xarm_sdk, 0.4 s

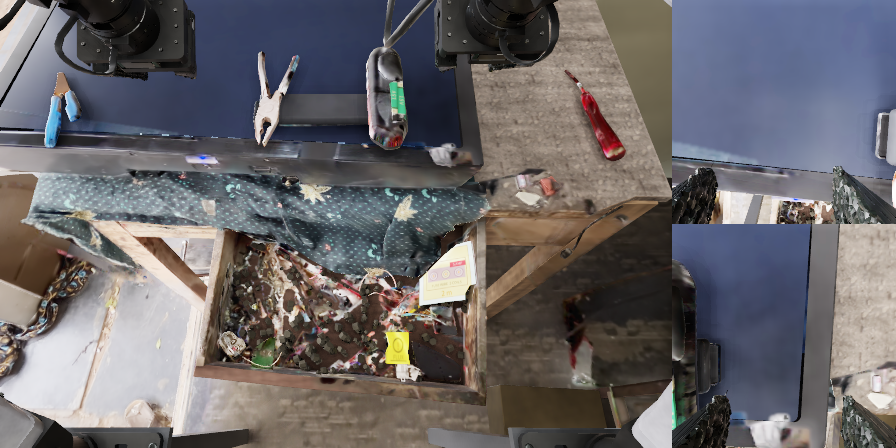R 431 -150 213, 39 -2 -92, -1 -100 2, 56. L 424 207 209, 38 3 -92, 4 -100 -1, 58. Camera 49 5 557, 44 0 -90, 0 -100 0
right.set_servo_cartesian([431.1, -149.8, 213.4, 178.6, -22.8, 0.0])
right.set_gripper_position(505)
left.set_servo_cartesian([423.6, 207.2, 209.1, -179.1, -22.5, 2.2])
left.set_gripper_position(520)

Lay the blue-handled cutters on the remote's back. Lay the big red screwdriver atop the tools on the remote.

right.set_servo_cartesian([438.6, -255.0, 172.9, 178.8, -20.1, 5.8])
right.set_gripper_position(431)
left.set_servo_cartesian([409.0, 311.6, 196.9, -179.4, -17.9, 5.7])
left.set_gripper_position(619)
